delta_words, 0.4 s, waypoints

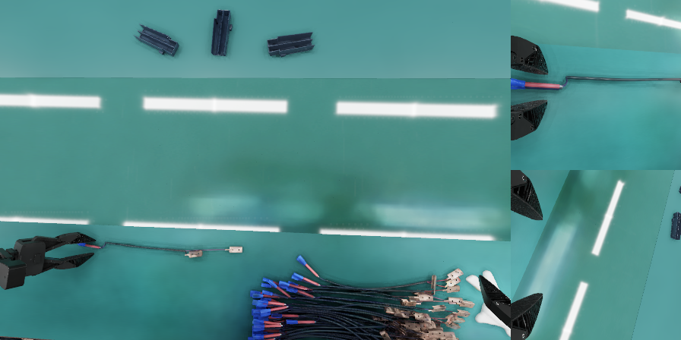R 434 504 -152, -21 82 53, 94 1 35, 92. L -527 708 -186, 51 86 -5, -10 0 -100, 34. Camera 725, -6 100 6, 100 6 0

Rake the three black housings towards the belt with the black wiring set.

L left 1 down 6 tipaway 0 close 1
